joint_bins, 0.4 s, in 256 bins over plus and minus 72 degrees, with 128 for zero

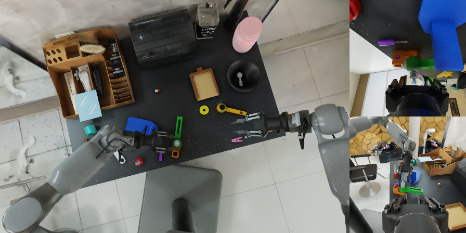R joints 54 44 -92 68 78 2 -83, 521 -95 233, -18 82 -54, 97 22 2, 30. L joints 127 27 -72 -101 112 10 -46, 435 103 80, 5 -85 -52, 100 4 2, 43. Camera 421 114 1150, 12 1 -99, 14 -99 1

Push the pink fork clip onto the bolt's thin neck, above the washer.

129 126 128 129 128 127 129 86 127 127 128 128 128 128 127 125
